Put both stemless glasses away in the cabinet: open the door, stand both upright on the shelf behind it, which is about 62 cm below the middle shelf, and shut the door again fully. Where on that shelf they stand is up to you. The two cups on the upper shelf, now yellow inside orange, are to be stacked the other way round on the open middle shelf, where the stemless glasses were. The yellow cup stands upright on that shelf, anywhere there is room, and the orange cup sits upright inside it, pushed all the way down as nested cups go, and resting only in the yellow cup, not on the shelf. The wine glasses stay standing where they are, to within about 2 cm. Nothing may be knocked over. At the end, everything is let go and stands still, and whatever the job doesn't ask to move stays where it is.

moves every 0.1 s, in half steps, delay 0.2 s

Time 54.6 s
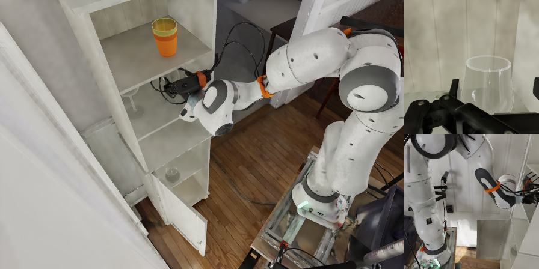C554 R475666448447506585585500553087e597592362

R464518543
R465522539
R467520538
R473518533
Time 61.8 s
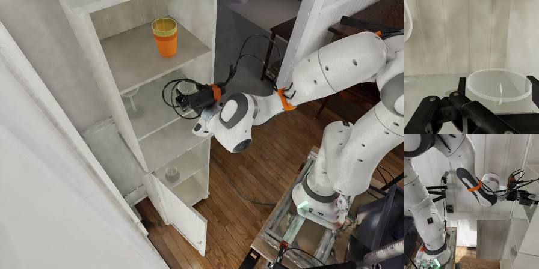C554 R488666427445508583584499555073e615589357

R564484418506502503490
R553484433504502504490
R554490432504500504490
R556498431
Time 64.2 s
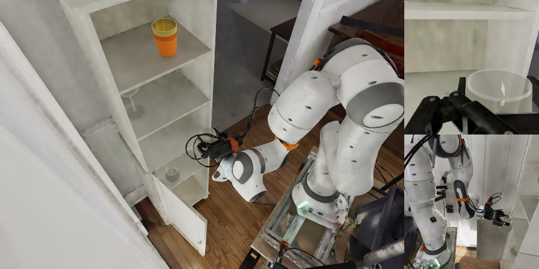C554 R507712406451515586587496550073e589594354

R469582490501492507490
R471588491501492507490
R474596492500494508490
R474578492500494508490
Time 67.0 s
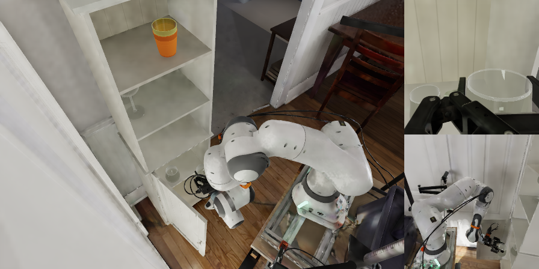C554 R502793408454515587588496547073e536663355

R479580524506492513490
R473574538505492512490
R465572551505490512490
R459562564504492510490
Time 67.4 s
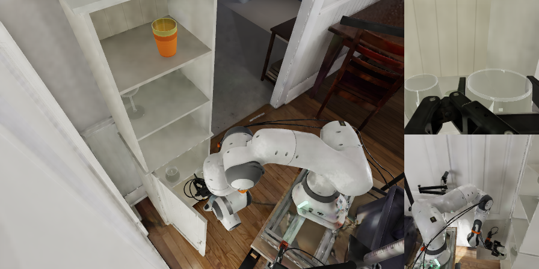C554 R501804411454512588588496547073e536676356

R457556574501492507490
R453550580501494504490
R463540560500494503490
R462536559499492501490
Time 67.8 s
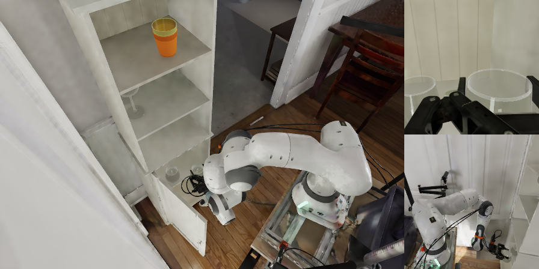C554 R495810421453508588588499548073e537685359

R460536557499492501490
R459536562500492500490
R468532551500492500490
R472536544501492501490
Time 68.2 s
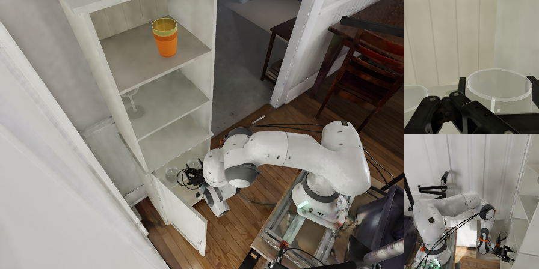C554 R488812431453508588588499547073e538689364

R476538536501492501490
R477540529500490500490
R479540524500490500490
R487536515500490500490e517538522
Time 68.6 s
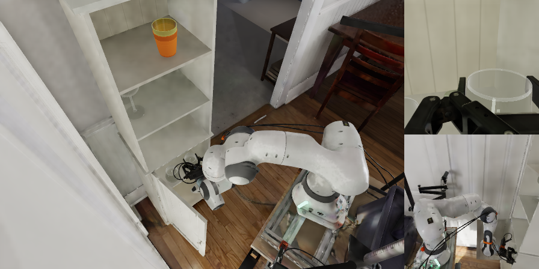C554 R484813439454508588588499547073e540692368

R493538507500492500490e519540521
R499540501499492501490
R502544496499494501490
R502544493499492501490
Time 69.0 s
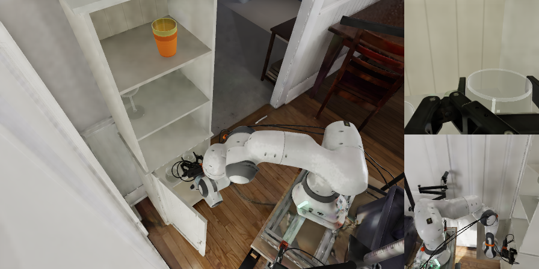C554 R481815443453508588588498548073e541695370

R500546492499492501490
R500546492499492501490
R500540492499494501490
R500534492500494500490
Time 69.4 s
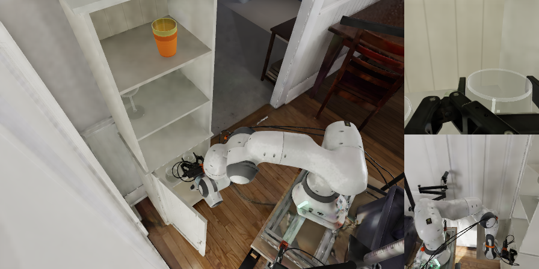C554 R481818443452508588588499548073e542698371

R500528492500494500490
R502524493499494501490
R503524492499494501490
R505524493499494501490
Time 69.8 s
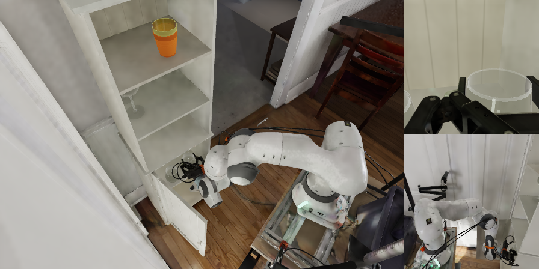C554 R481820443452507588588498548073e543700371

R505522493
R504516496
R501506499
R499502499
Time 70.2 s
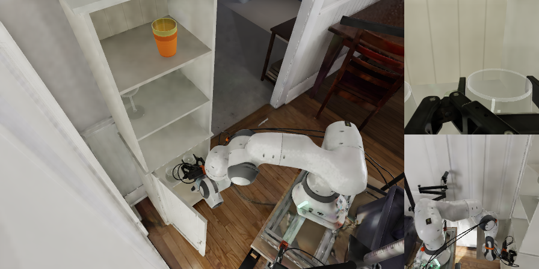C554 R481822443451508587587498550073e544702371

hold
hold
R503502497
hold
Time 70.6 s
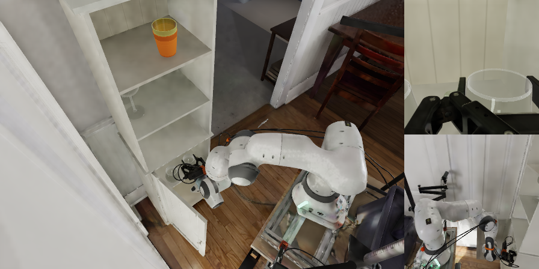C554 R481823443450508586587498550073e544703371

hold
hold
hold
hold
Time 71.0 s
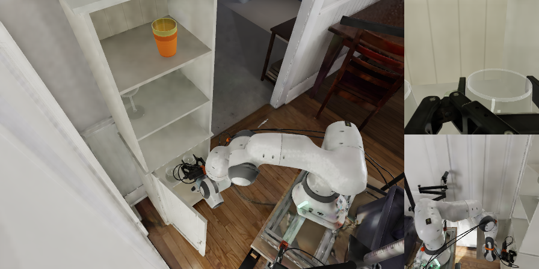C554 R481823443450507586587499550073e544703371

hold
R503500497500500500515
R503500497500500500515
R503500497500500500515
R501500499500500500509
R499496501
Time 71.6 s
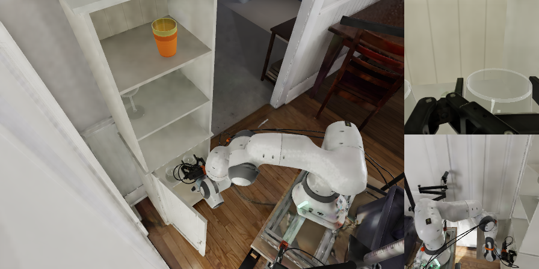C554 R481823443450508586586500550083e544703371

R496490504
R496490504
R496490504
R496490504
R496492504
R496494504
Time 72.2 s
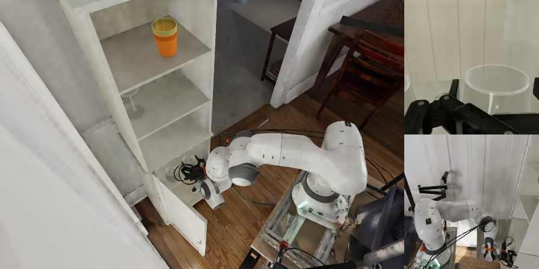C554 R482824442450508586586500550088e545703371

R509488481
R523484460
R539478435
R552472415
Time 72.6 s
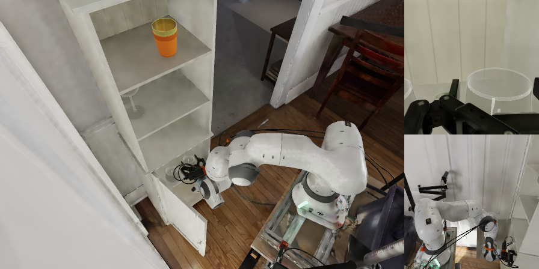C554 R481823442450507586586500550088e544702371

R559462407
R563452408
R565446414499506496500
R571430406496506496500
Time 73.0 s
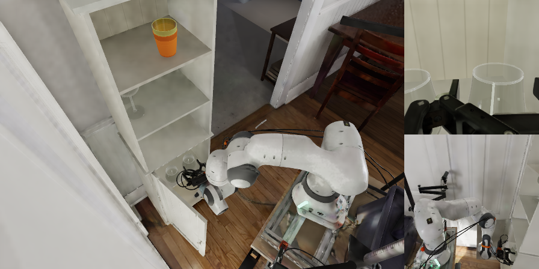C554 R485820431447506585585500553088e542699367

R576416396493506493500
R573392396486504488500
R567370401478502482500
R555346421469502477500
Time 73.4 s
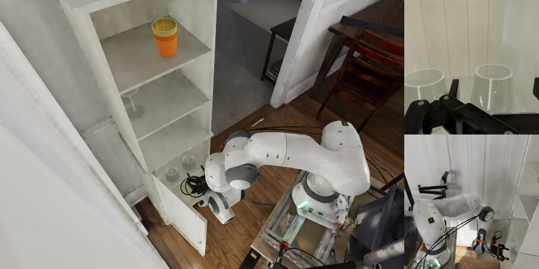C554 R492814418447508585585500553088e538688362

R546374453474504480500
R541366465469504477500
R540366461465502473500
R539360448459500467500
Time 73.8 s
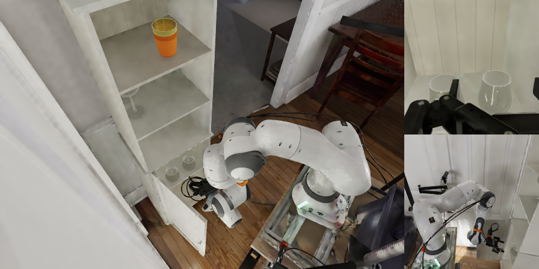C554 R495797406446521581583501555088e536663360

R535354425458496465460
R531348410461492465460
R532360390466490469460
R536374379470490470460
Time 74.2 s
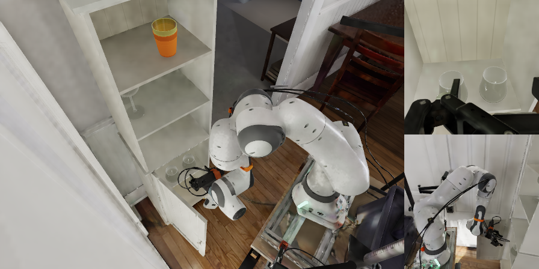C554 R497780398449543574583501556078e545635362

R534400383474492475460
R529420392480492478460
R525436405483494481471
R519456434489496485486
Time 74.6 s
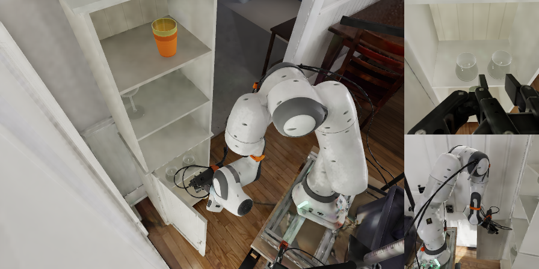C554 R499763381452561563580501560021e560612361

R515458433489496485500
R512458427488496484500
R510454413485494484500
R505456428489496488500
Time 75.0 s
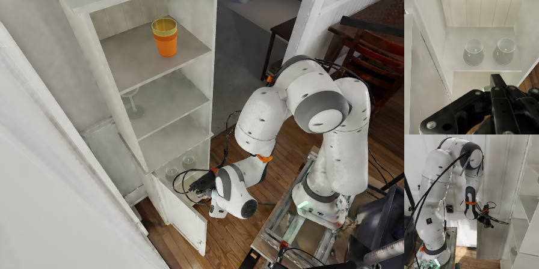C554 R502758370454568557578500563000e568605358

R498456423488496489500
R494462419488496487500
R489464405485494484500
R484470420486494488500
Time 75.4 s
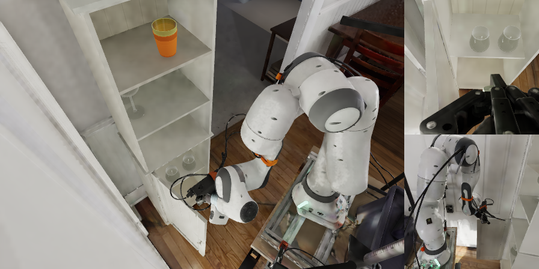C554 R502753360457574551577500564000e573601356

R470474416486494488500
R461482412486496488500
R453486400484496485500
R456490413486496488500
